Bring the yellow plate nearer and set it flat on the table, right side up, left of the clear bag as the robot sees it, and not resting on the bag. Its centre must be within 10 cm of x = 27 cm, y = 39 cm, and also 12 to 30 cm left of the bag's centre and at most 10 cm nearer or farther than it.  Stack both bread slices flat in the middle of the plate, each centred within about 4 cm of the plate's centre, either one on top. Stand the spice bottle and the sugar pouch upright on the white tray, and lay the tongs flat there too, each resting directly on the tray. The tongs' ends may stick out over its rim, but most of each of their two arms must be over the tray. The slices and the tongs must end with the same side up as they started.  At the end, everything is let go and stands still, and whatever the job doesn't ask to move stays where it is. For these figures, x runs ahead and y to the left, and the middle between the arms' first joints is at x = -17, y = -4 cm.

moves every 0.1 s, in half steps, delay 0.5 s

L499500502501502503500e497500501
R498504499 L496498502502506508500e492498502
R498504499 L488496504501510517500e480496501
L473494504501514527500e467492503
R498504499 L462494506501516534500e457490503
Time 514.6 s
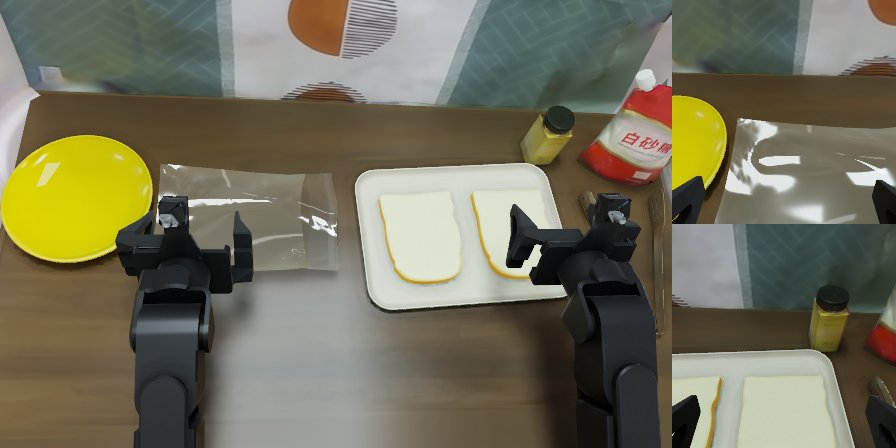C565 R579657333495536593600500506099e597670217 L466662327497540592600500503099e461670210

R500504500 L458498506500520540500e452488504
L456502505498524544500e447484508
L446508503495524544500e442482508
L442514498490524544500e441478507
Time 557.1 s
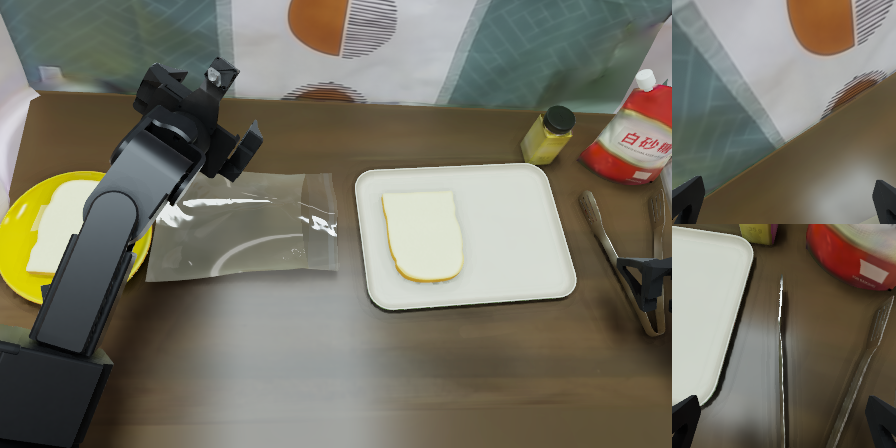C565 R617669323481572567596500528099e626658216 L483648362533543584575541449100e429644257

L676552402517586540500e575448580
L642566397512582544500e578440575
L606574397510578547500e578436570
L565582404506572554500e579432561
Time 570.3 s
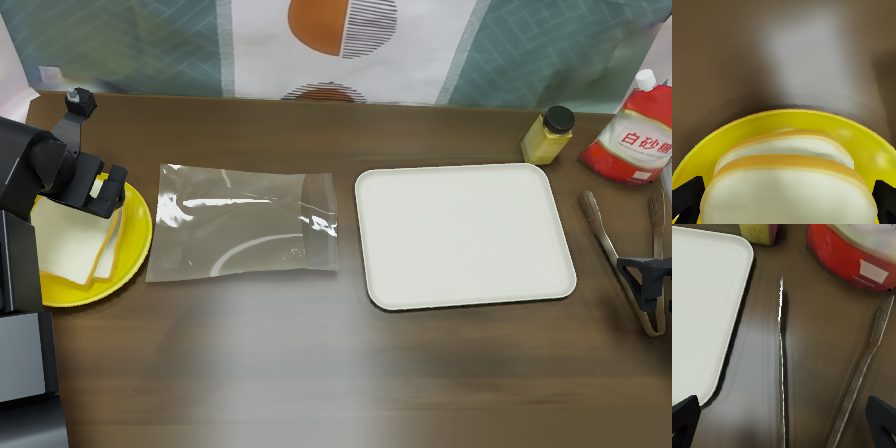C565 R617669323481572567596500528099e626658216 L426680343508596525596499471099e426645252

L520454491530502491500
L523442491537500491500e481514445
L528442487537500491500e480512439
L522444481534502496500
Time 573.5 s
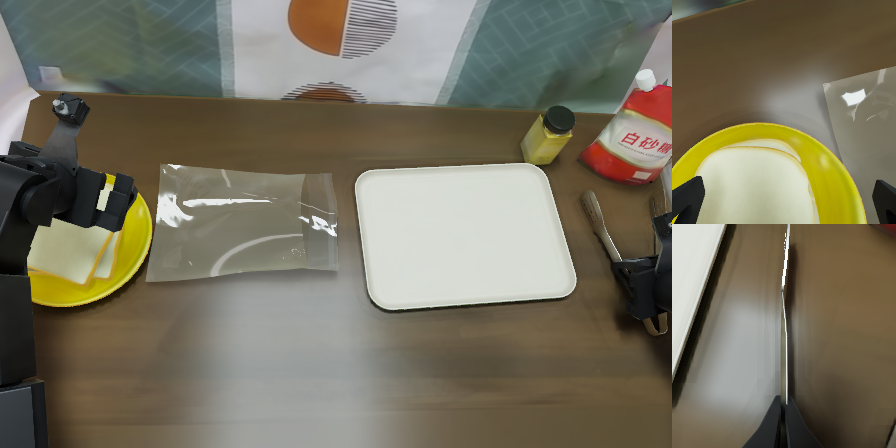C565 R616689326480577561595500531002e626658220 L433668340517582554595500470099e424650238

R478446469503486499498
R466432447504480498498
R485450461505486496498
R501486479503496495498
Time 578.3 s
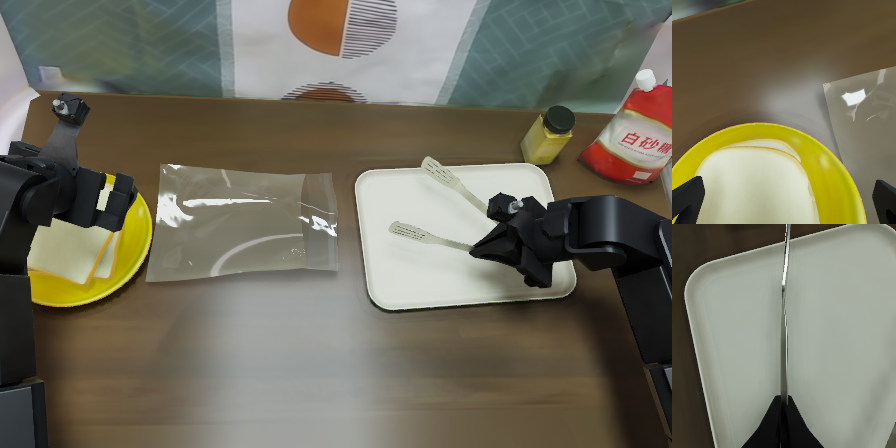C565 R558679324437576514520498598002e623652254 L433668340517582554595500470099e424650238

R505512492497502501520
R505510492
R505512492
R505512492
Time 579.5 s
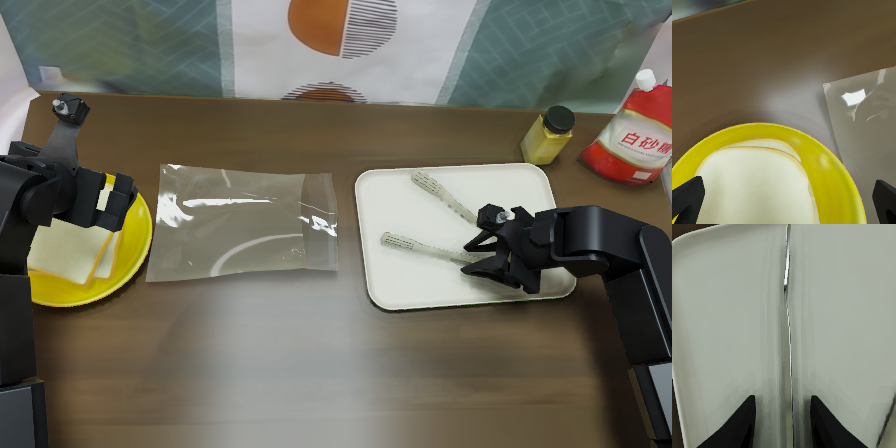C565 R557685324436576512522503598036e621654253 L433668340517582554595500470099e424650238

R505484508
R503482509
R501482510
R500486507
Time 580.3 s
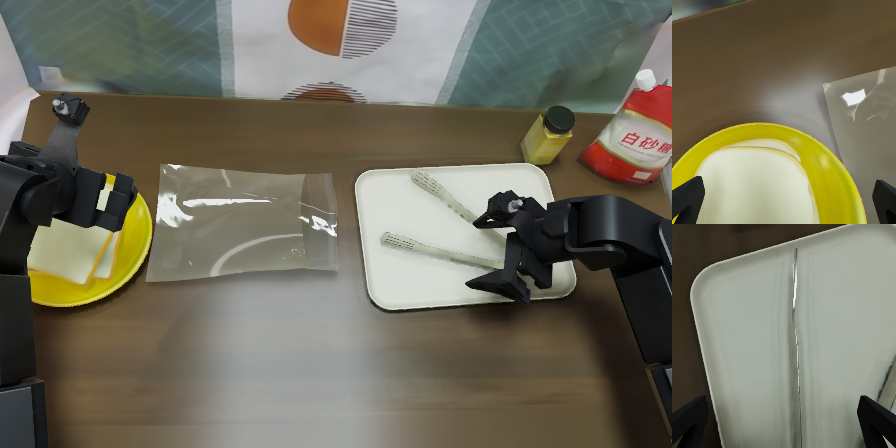C565 R558677324437576512521502598089e624651254 L433668340517582554595500470099e424650238

hold
hold
hold
R499500504500504500500e498502499
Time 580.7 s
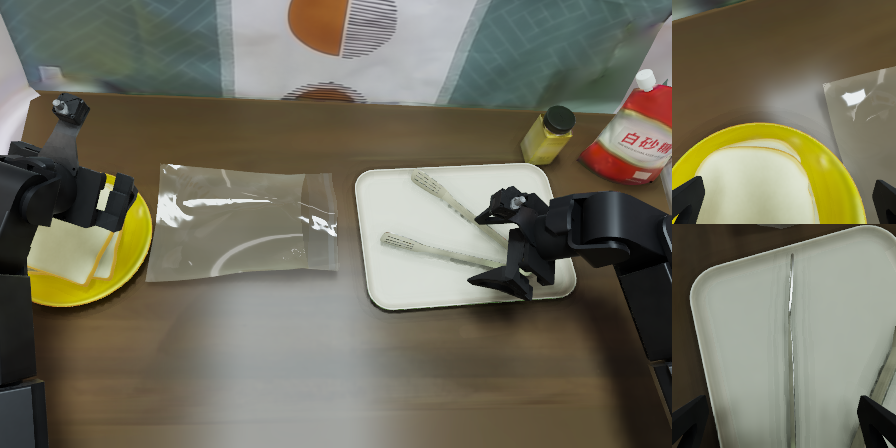C565 R558676324437576513521501598089e625650255 L433668340517582554595500470099e424650238

R500500514500510500500e494506498
R499498528502520501500e486510496
R500498543502530501500e479516496
R498494551502536504500e470522495
R504494560504544505500e464526493
R513492564506550506500e462528489
R524488566507556507500e459528490
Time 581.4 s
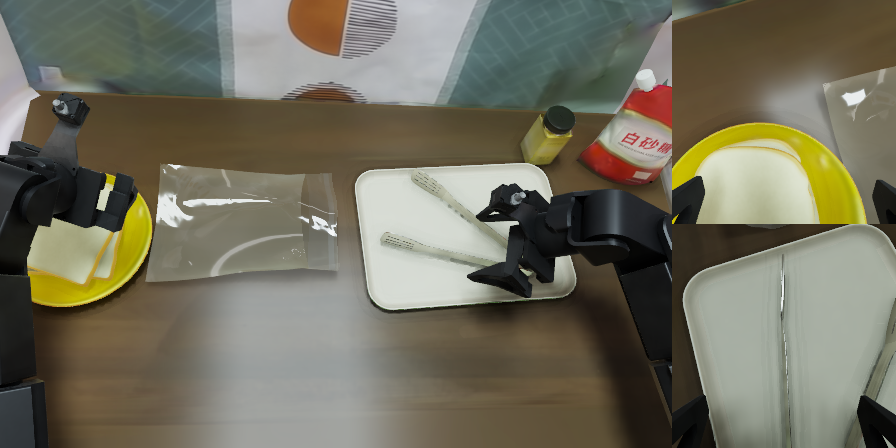C565 R559676328439577518529501596089e624651255 L433668340517582554595500470099e424650238

R535486563506558509500e457528489
R546490554506558509500e455528485
R556494546508560510500e454528482
R562498533508558510500e457528479
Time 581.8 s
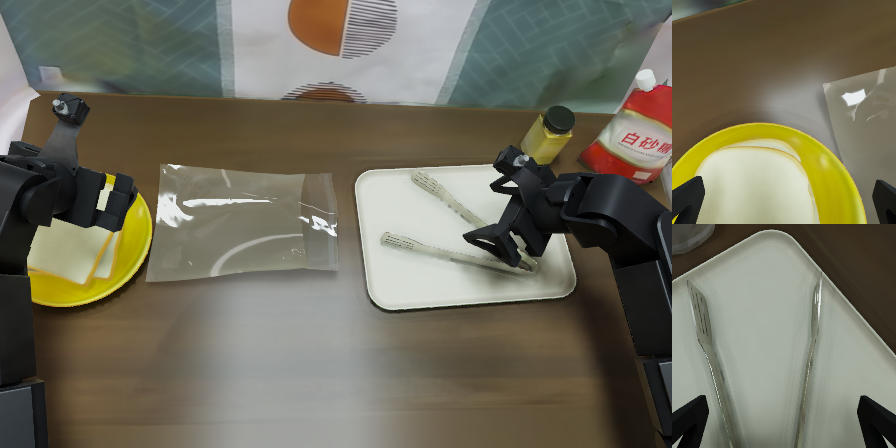C565 R562673342448575540559498581089e619654255 L433668340517582554595500470099e424650238

R563502520506556509500e458526480
R564502511506552509500e460522481
R559504501506544506500e464520481
R549510494504536505500e469518482
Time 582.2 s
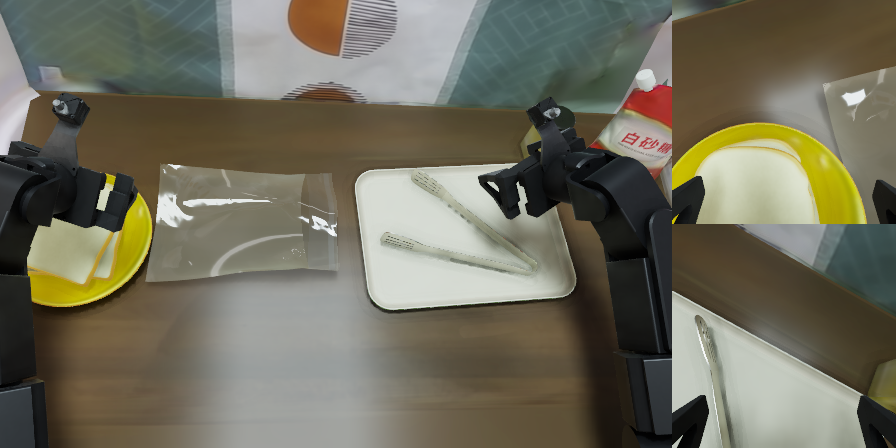C565 R573667358468568566588496546089e611658255 L433668340517582554595500470099e424650238

R536514488501526503500e475514484
R520518487498516503500e483510486
R505518489498506503500e490508486
R500520488
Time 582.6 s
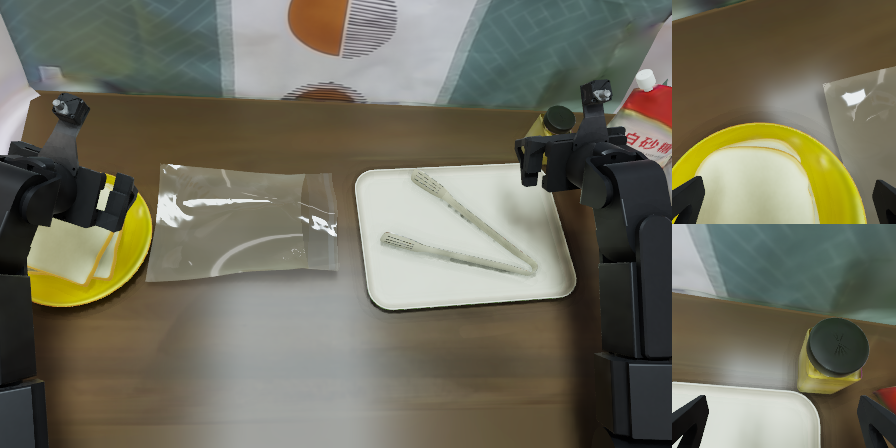C565 R588664363494562578600499509089e605661253 L433668340517582554595500470099e424650238

R499522487
R499522487
R496522488
R498522489
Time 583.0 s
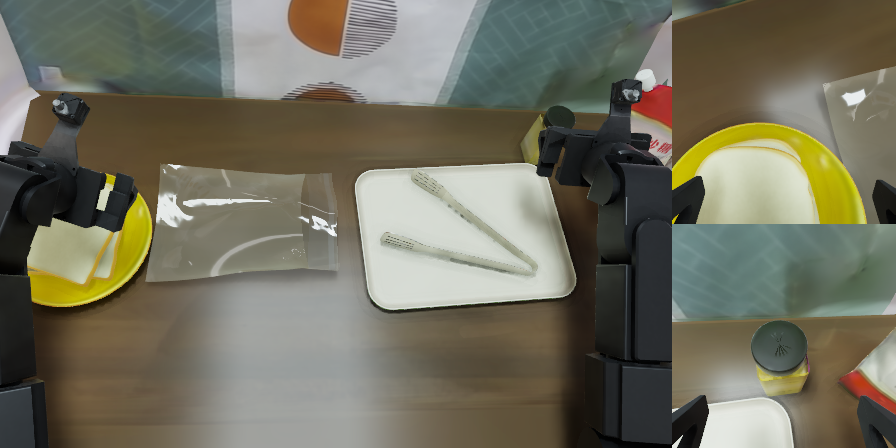C565 R594662364502560580600500497089e602662252 L433668340517582554595500470099e424650238

R497518491
R501508496
R501504498
hold
hold
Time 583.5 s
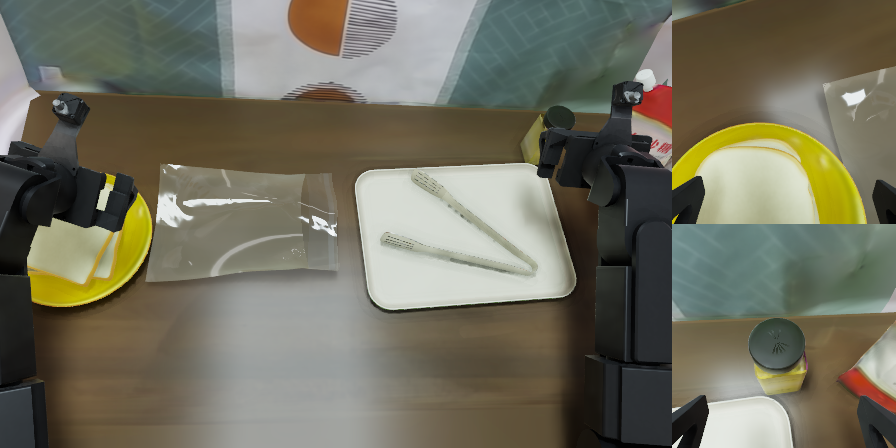C565 R593664363502561579600501497089e602662252 L433668340517582554595500470099e424650238

hold
R498520513508502498494
R496536528516502498494
R493554529506500502488
R498560529502500501492
R500544536
R498534539
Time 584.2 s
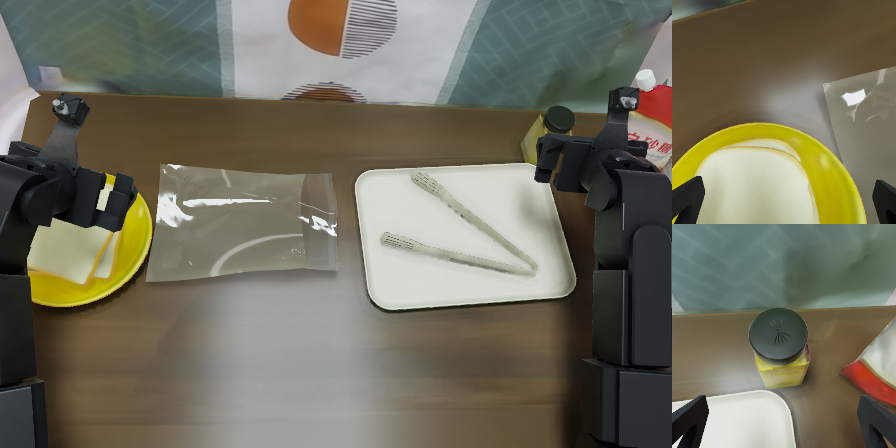C565 R594663364503556583600500496087e601663251 L433668340517582554595500470099e424650238

R497520548
R497508555
R496504536498500499494
R496502517498500499494
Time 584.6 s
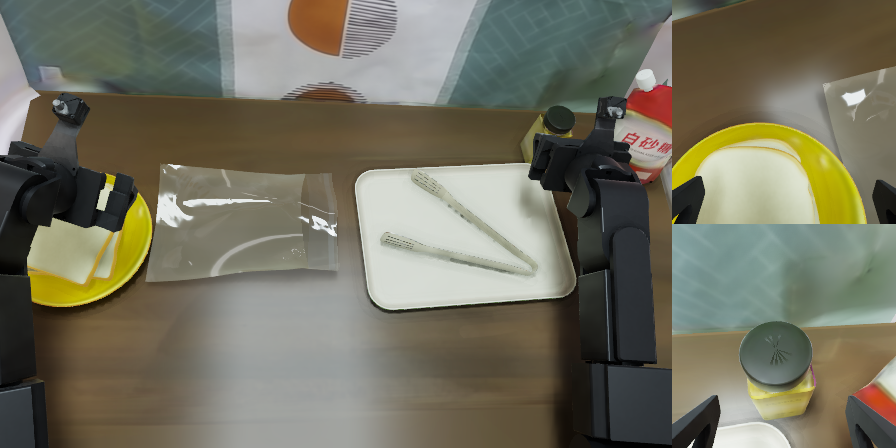C565 R594674368504552585600501495075e599663252 L433668340517582554595500470099e424650238

R495494508500498500488
R495494508500498500488
R496490509503500499488
R496492509500500500488
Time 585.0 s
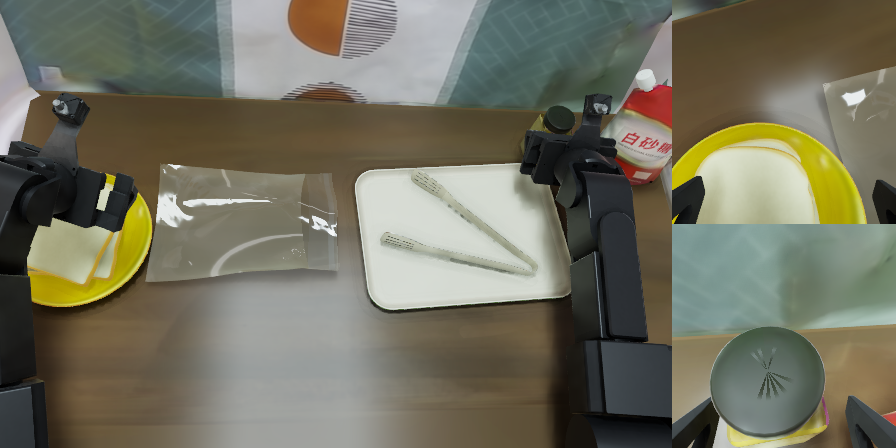C565 R594678375504553585600501495073e599661256 L433668340517582554595500470099e424650238

R497492508500500500488
R500490507503500499488
R499492504503500499488
R499494502500500500494
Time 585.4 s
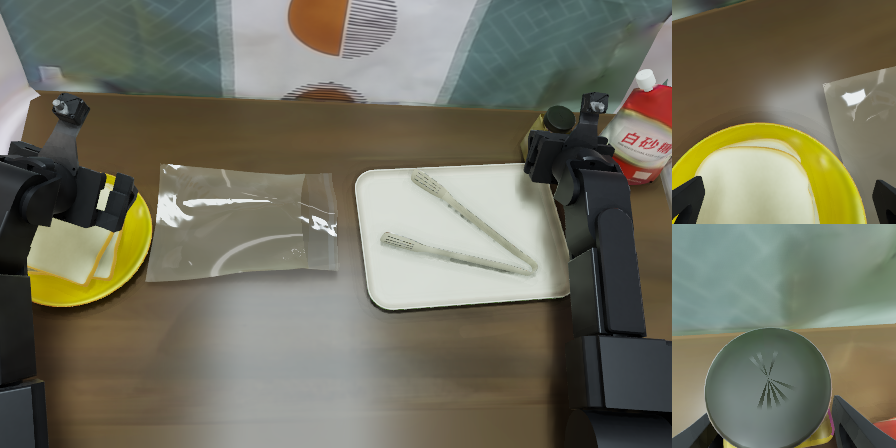C565 R594679375504553585600501495055e599661257 L433668340517582554595500470099e424650238

R501496503500500500494
R499470502503500499494
R498446499500500500504
R493418493
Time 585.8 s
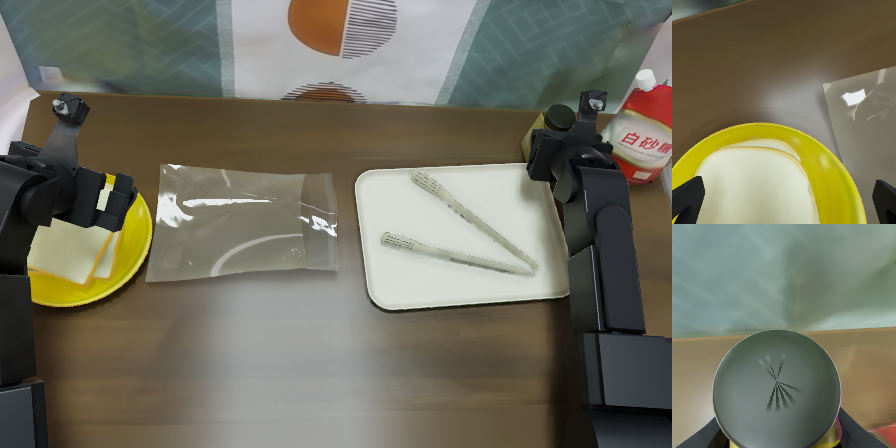C565 R594678376504553585600500495046e599660258 L433668340517582554595500470099e424650238

R487392491510500499500
R489418498510500499500
R492460502507498500500
R496492499
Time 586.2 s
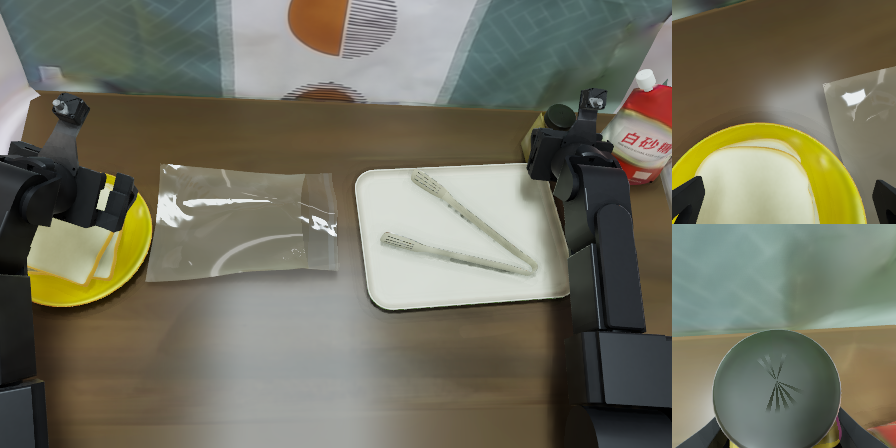C565 R593678375504557582600501495046e599660258 L433668340517582554595500470099e424650238

R499504494
R499504494
R499504494
R501502496
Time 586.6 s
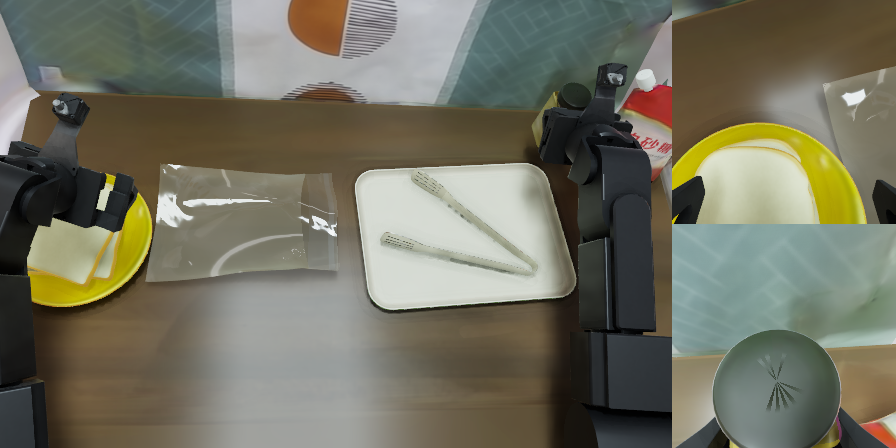C565 R592663375504553585600501495046e599660259 L433668340517582554595500470099e424650238

hold
hold
hold
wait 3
R468500491500490500500e499504494
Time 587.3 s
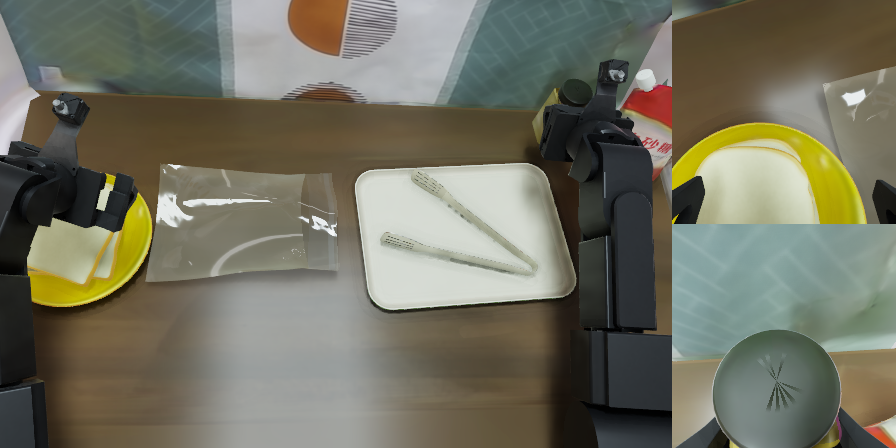C565 R592663375504553585600500495046e599660259 L433668340517582554595500470100e424650238

R385500463500462500500e498512477
R291502418500430500500e496520459
R248510367499414497500e494526443
R268504346500418500500e493524445
R347492383501446503500e492516464
R440488449503480502500e495506485
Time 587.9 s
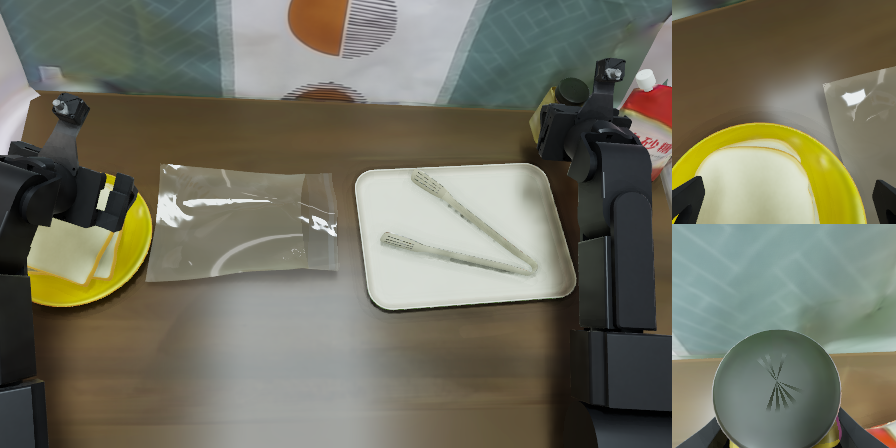C565 R583661373494552585600501507046e598661257 L433668340517582554595500470100e424650238

R491496492
hold
R503504499
R503504499
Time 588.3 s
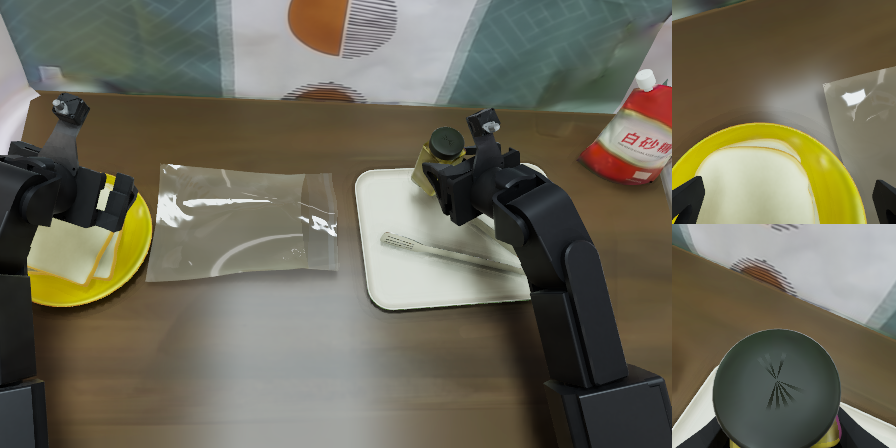C565 R538663346451554569582500558046e598664250 L433668340517582554595500470100e424650238

R503504499
R503504499
R503504499
R503504499
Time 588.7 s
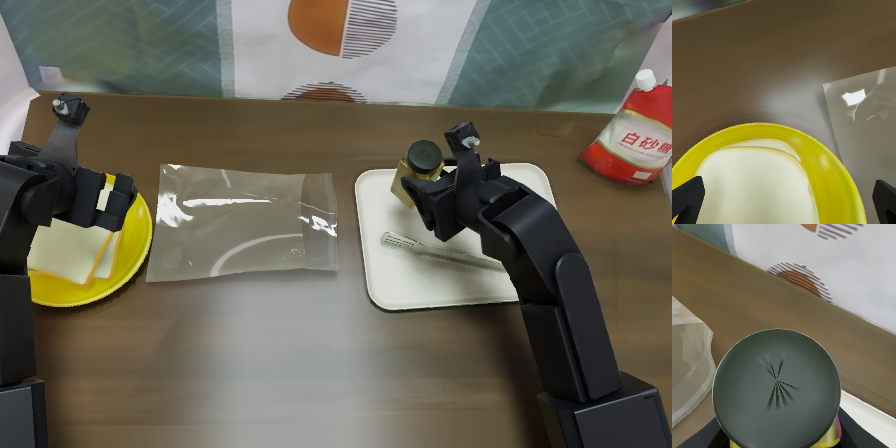C565 R537662345450553569581500559046e597665249 L433668340517582554595500470100e424650238

R503504499
R503504499
R503504499
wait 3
R502526501
R502548501
R502570497
R503578495495500497500
R499562497
R498548496495498497500
R497524498498498496529
R498512499499498497529
R497506498498498499519
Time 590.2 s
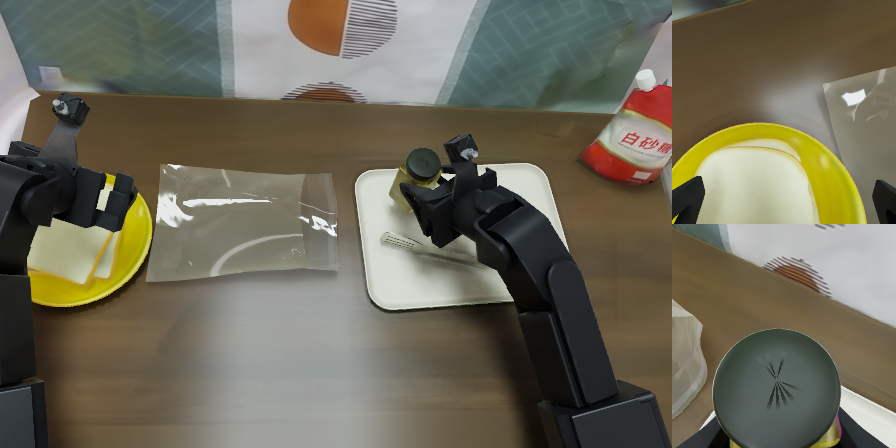C565 R537670346450550571582500558046e598665246 L433668340517582554595500470100e424650238

R498508496
R499506497
R498506499
R498506499
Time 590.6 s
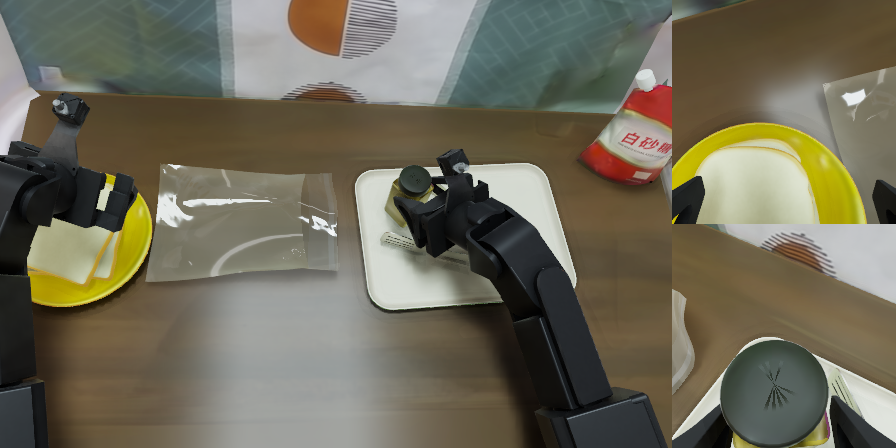C565 R537675346450551570581500558072e598666245 L433668340517582554595500470100e424650238

R515474481502506501506
R536440464506516502506
R543412449511518505509
R542400454513518506506
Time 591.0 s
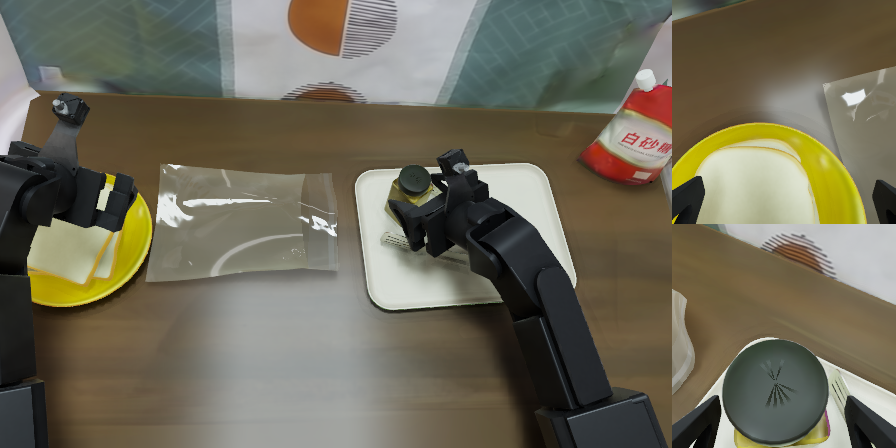C565 R537675346450551570581500558074e598666244 L433668340517582554595500470100e424650238

R545398457514520504508
R544402455514520504506
R521434471511510505500
R504464491507502504500
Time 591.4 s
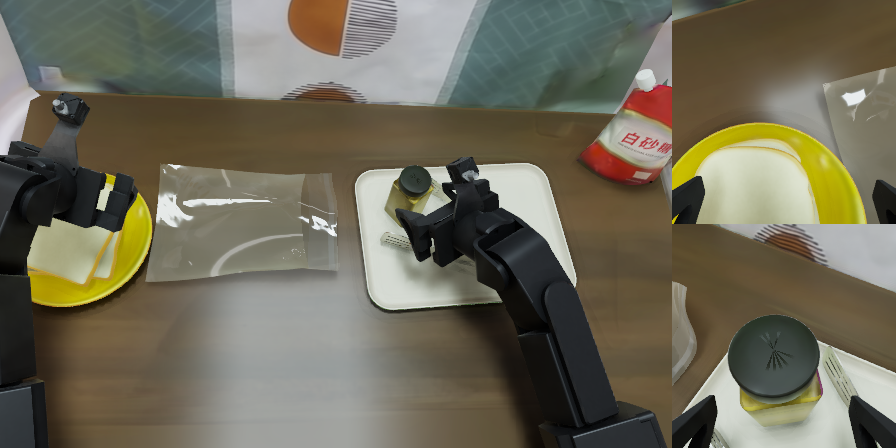C565 R542671339456553572586501552081e599667239 L433668340517582554595500470100e424650238

R497484501
R499488502
R499488502
R499490504
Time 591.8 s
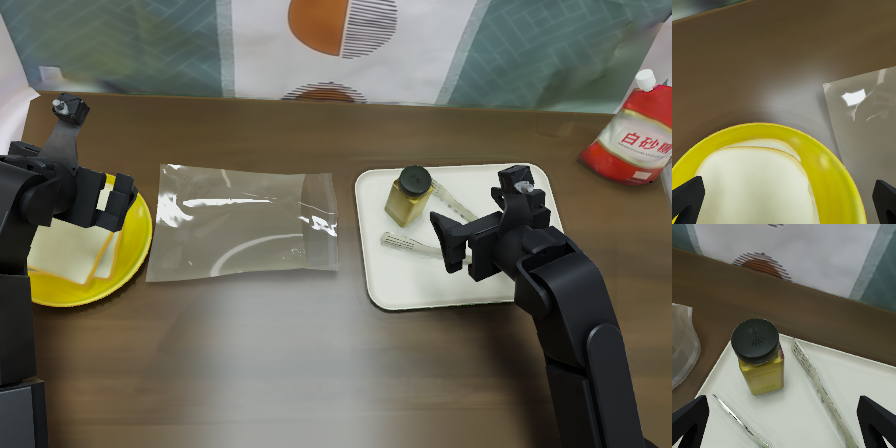C565 R550655332463547580591499542089e599669231 L433668340517582554595500470100e424650238

R498492503
R499496502
hold
hold
hold
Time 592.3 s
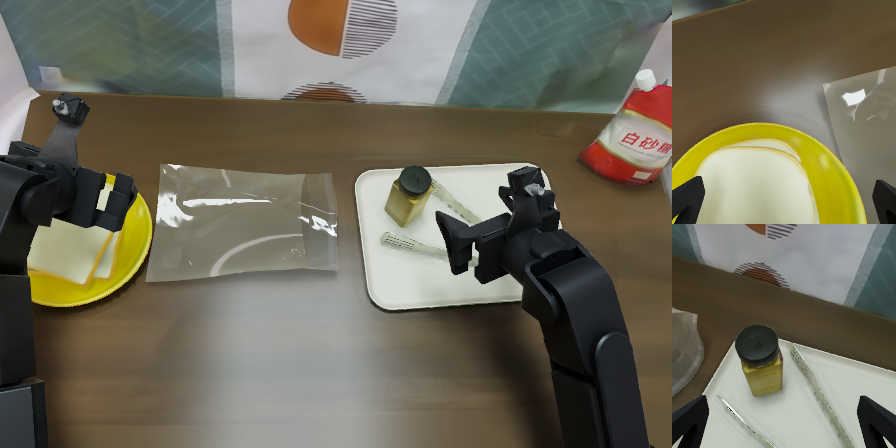C565 R551655332464547580591500541089e599669231 L433668340517582554595500470100e424650238

hold
R502500504500504500500e497500501
R513504520499510502500e495500508
R526512541498520503500e491498521
R547518564498532503500e488498533
R557520580499538502500e485494548
R569522585499546502500e481492555
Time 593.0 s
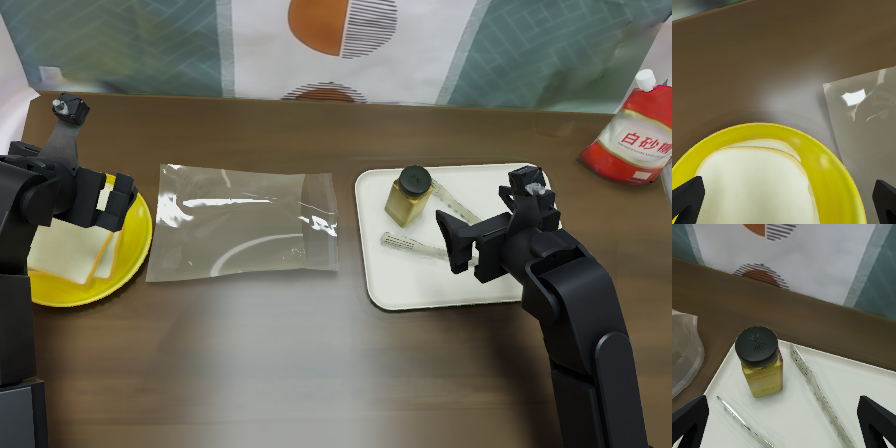C565 R551655332464547581592501540089e598669231 L433668340517582554595500470100e424650238

R578526585498550503500e481490559
R583526581499554502500e478488562
R591522573499558497500e476484566
R587516561502556494500e475480567
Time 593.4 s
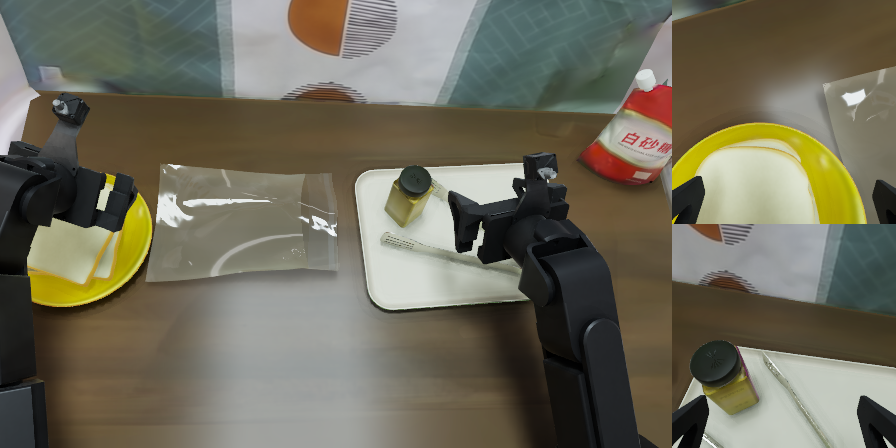C565 R560657342481546586598505520089e596668236 L433668340517582554595500470100e424650238

R584510550504556493500e476478566
R579506537504554491500e477476564
R570496524503552488500e477474561
R558490514505546489500e477474557
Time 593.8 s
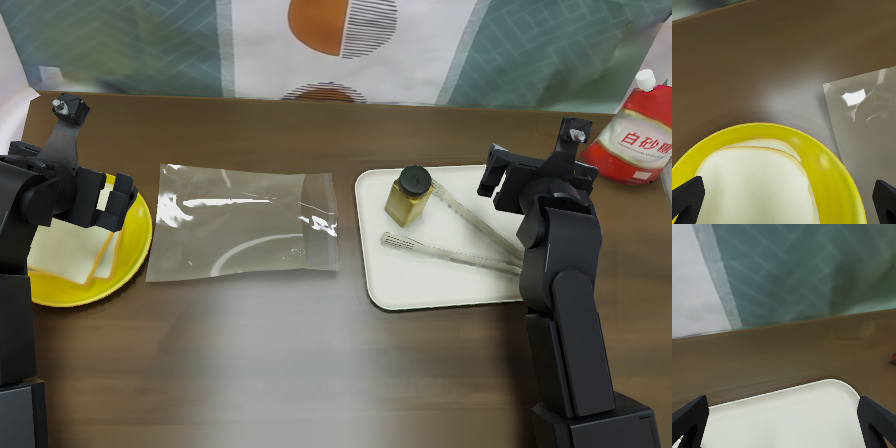C565 R579661358517545588597507478089e592666247 L433668340517582554595500470100e424650238

R547484509504540486500e481474552
R538482501504536486500e483476544
R526482500503528488500e485478538
R516484501502520489500e489482528
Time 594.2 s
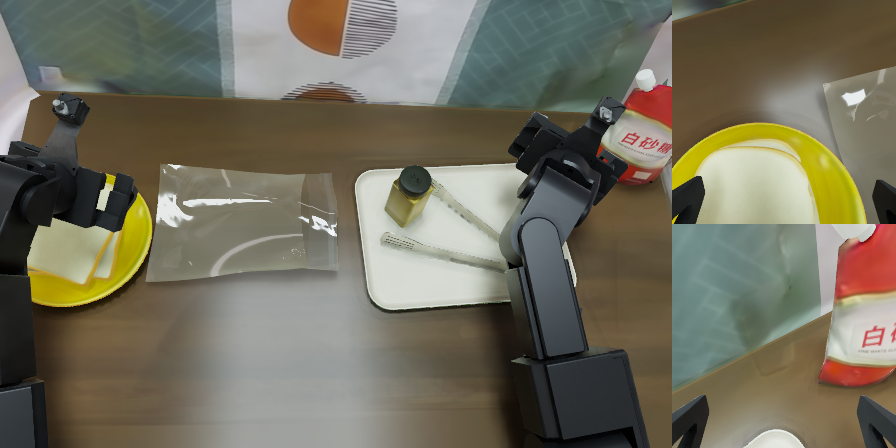C565 R597661364554539575580504440089e587662259 L433668340517582554595500470100e424650238

R509490504502512494500e494488520
R504492505e498494511
R502494504
R501492503
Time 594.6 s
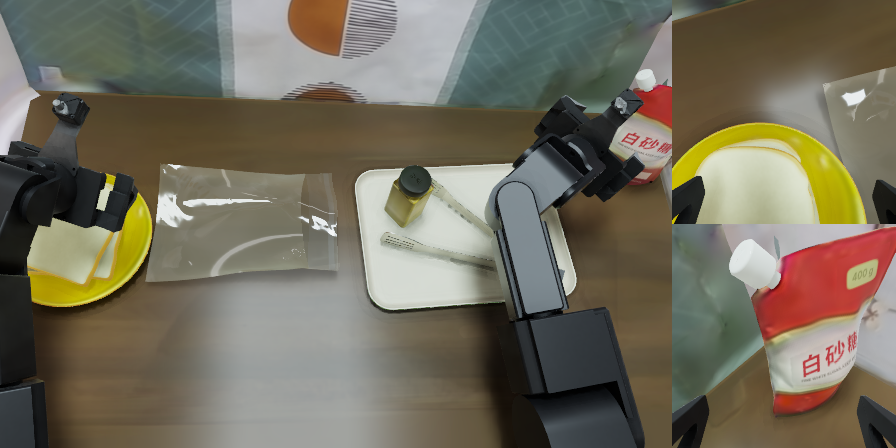C565 R606657363575530558561501421089e584658267 L433668340517582554595500470100e424650238

R501494503
R499492504
R499494504
R501494503
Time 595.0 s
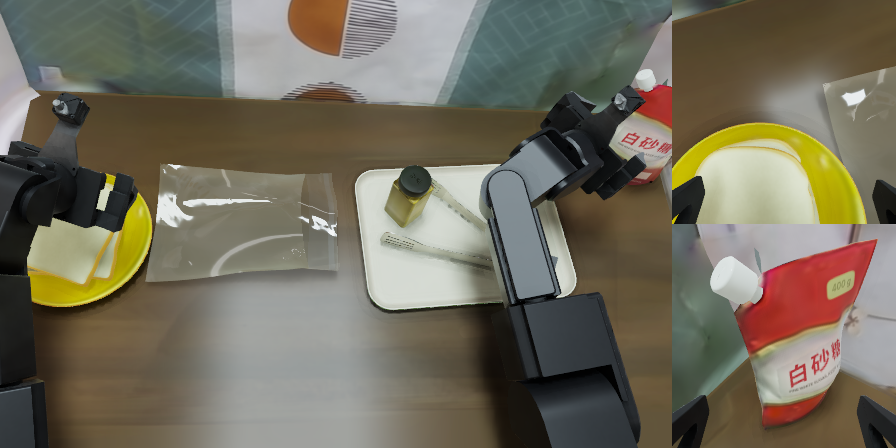C565 R607656363579528555557500418089e583657269 L433668340517582554595500470100e424650238

hold
hold
hold
R518504509503516495500
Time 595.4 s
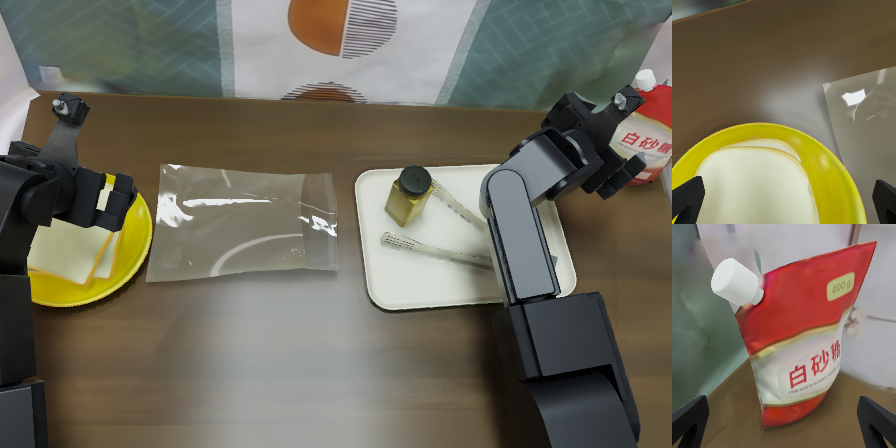C565 R607656363579528554557500418089e583657269 L433668340517582554595500470100e424650238

R535506520505530492500
R534518532499526497500
R535520527498522496500
R541530517494512501500
R542532516492504505500
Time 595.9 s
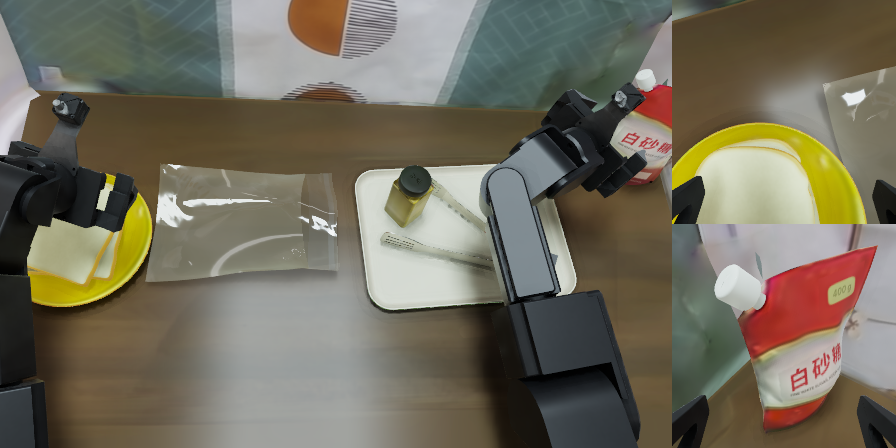C565 R609654363583522551552501415089e581654272 L433668340517582554595500470100e424650238

R549522513
R561518513
R543506507499502502460
R520504499499502502460
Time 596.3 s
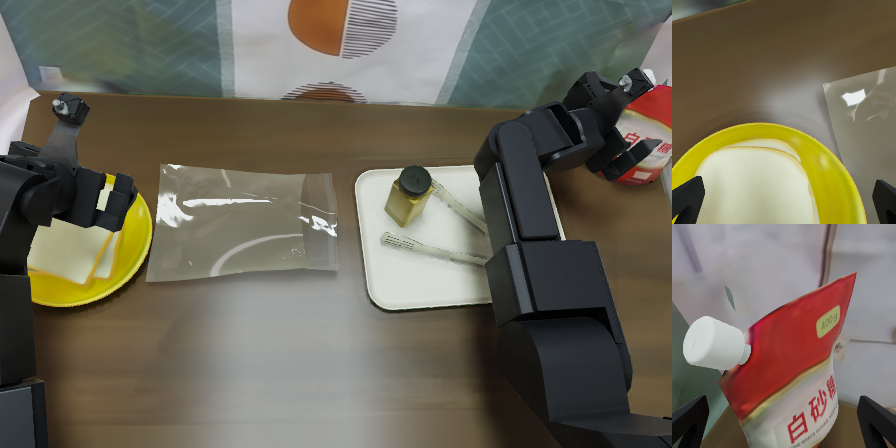C565 R616656369590520538538502408089e578647281 L433668340517582554595500470100e424650238

R507502497500500500460
R503504499500500500460
R504506498500500500460
R503508499499500502472
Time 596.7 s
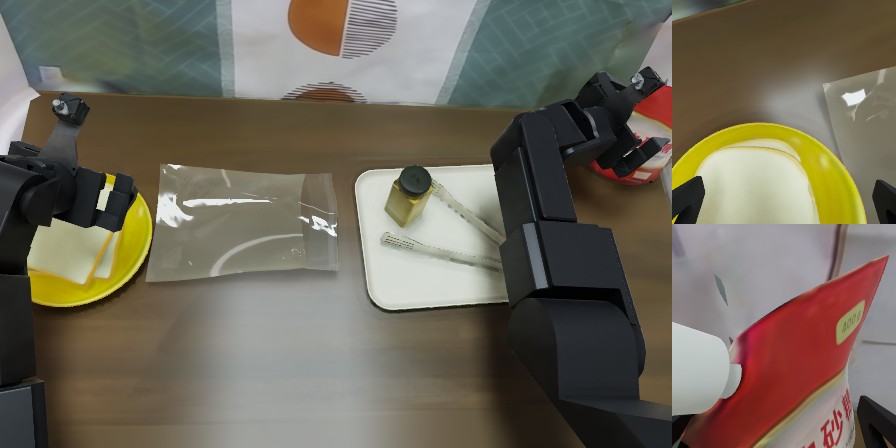C565 R624659372590521538538501408075e580645284 L433668340517582554595500470100e424650238

R503508499499500502476
R501508498499500502477
R501508498499500502477
R499494497
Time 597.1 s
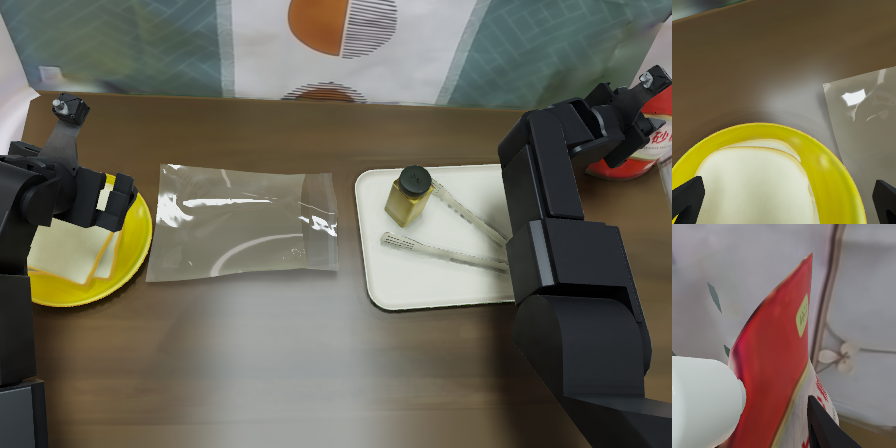C565 R624658372591519537538501407025e581644284 L433668340517582554595500470100e424650238

R499480497
R489464495502488497490
R482456491504480493490
R478454476509472489490
R481446474511470490490
